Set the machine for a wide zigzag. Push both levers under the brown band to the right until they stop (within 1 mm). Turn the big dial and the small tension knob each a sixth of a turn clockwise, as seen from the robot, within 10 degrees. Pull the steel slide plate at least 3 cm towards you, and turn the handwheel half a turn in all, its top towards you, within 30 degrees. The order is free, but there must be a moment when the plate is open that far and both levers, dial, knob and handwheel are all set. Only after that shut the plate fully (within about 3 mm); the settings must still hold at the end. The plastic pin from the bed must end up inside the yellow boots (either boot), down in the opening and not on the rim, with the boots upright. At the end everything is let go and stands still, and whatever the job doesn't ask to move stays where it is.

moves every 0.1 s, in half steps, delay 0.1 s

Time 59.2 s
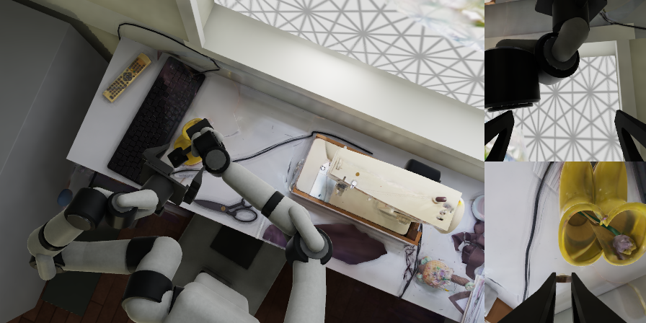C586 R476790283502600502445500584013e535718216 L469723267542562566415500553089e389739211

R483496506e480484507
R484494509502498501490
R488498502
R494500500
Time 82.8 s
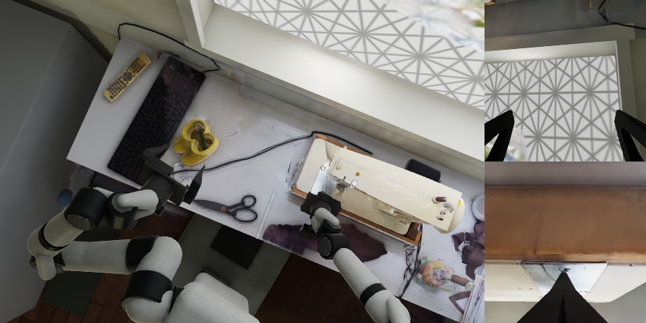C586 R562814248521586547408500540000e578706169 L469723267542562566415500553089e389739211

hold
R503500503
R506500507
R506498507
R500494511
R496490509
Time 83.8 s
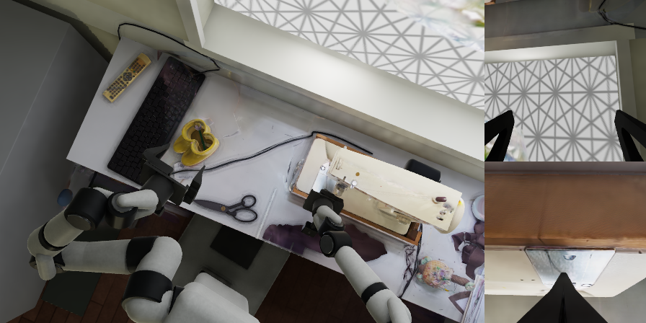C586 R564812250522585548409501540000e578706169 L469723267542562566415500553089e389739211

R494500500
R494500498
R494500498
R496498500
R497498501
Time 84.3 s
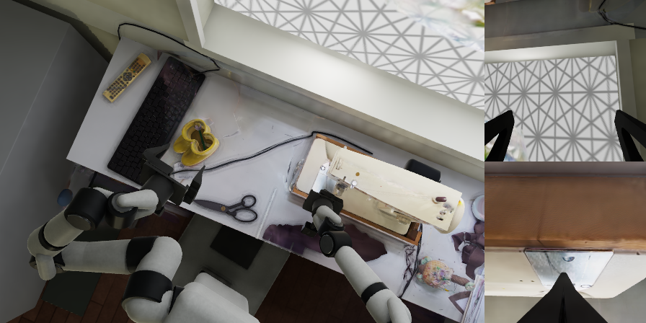C586 R564812249522586547408501540000e578705169 L469723267542562566415500553089e389739211

hold
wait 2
R495492496
R495484491
R498472478500500500540
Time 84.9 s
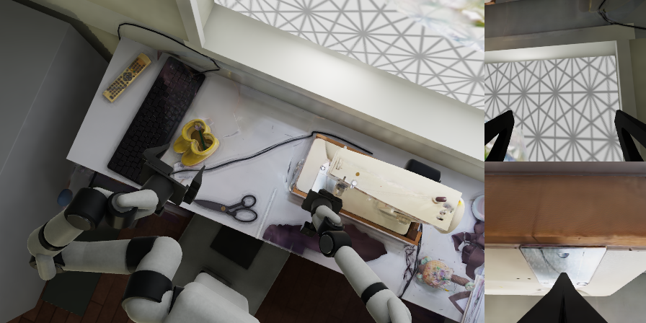C586 R561810250520585548408500539000e578704168 L469723267542562566415500553089e389739211

R506468464501502498540
R506464442501502496540
R505456433504502495540
R509446435506502496540
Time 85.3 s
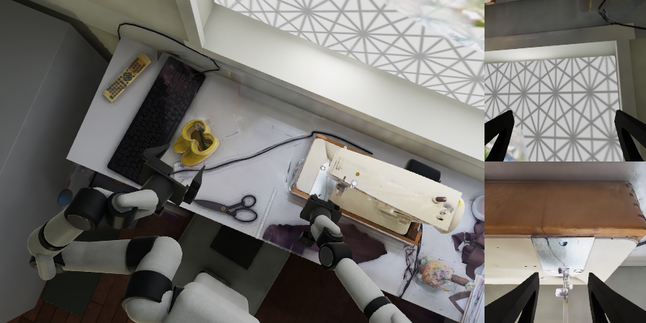C586 R559803240520585549408499539056e578697160 L469723267542562566415500553089e389739211

R510442437507502494533
R509450444507502494517
R507458449506502496506
R510470465505502498500
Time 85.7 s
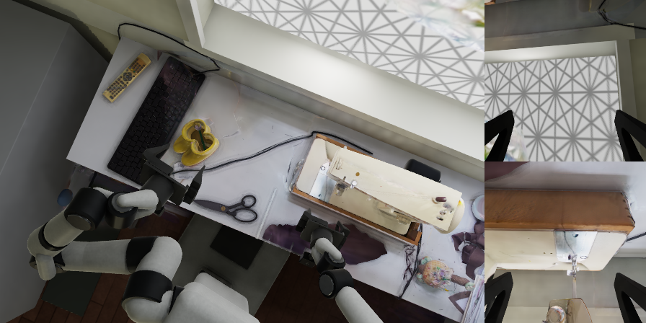C586 R559793228522583551408500539089e576688147 L469723267542562566415500553089e389739211

R507478477
R505490487
R501498492e501506486
R500504494e504510491
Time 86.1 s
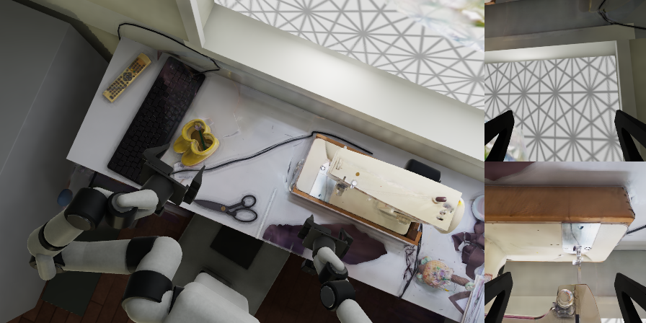C586 R560789226523582553408500539089e574686142 L469723267542562566415500553089e389739211

R502506494
R504504495
R505502498
R505502498
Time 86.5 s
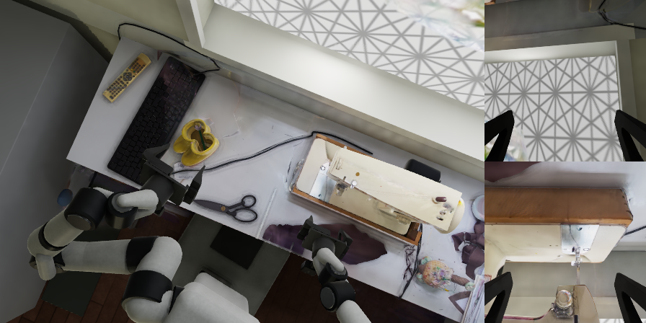C586 R560789226522582553408500539089e574686141 L469723267542562566415500553089e389739211

R503502497
R503502497
hold
hold
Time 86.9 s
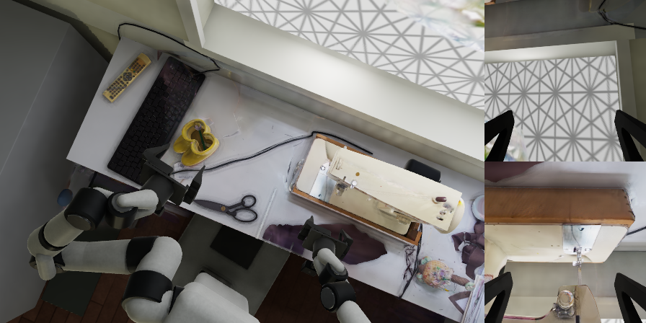C586 R560790226523582553408500540089e574686141 L469723267542562566415500553089e389739211

hold
hold
hold
hold
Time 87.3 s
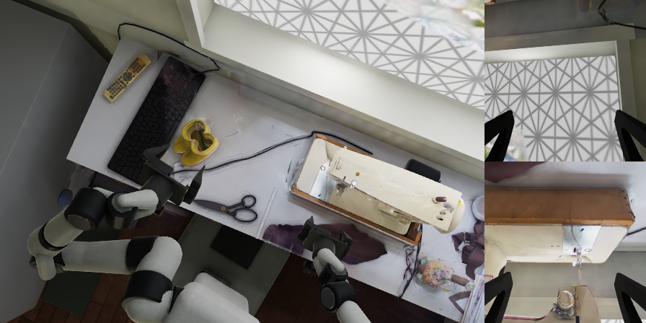C586 R560790225523582553408500540089e574686141 L469723267542562566415500553089e389739211

hold
hold
hold
hold
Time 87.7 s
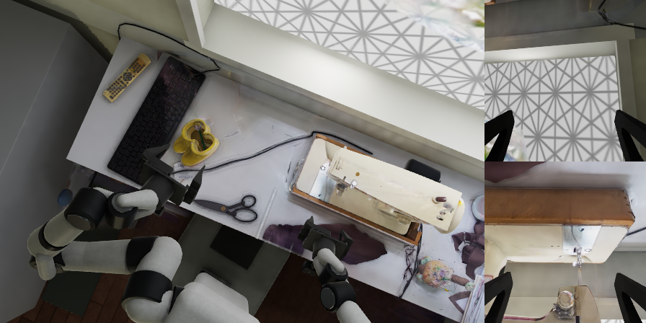C586 R560790225523582553408500540089e574686140 L469723267542562566415500553089e389739211

hold
hold
hold
hold
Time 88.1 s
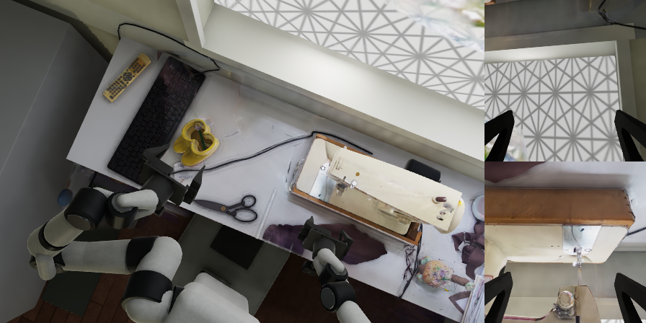C586 R560790225523582553408500540089e574686140 L469723267542562566415500553089e389739211

done
